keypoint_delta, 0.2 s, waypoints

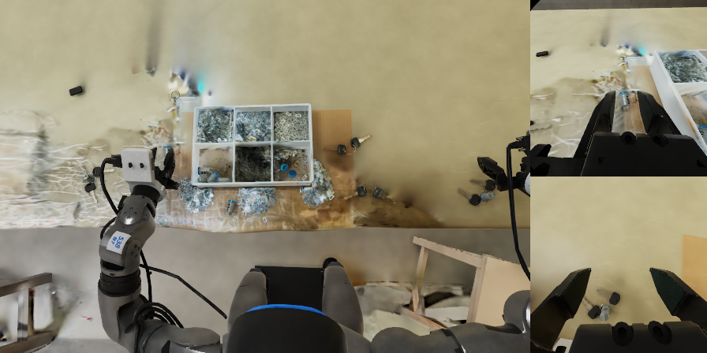R 395 643 173, -11 77 63, 98 0 18, 80. L -248 663 198, 6 48 88, 100 -1 -6, 30. Camera 701, -6 97 21, 100 6 0

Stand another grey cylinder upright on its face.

R501500499500500501500500501 L500515500496501500505500500
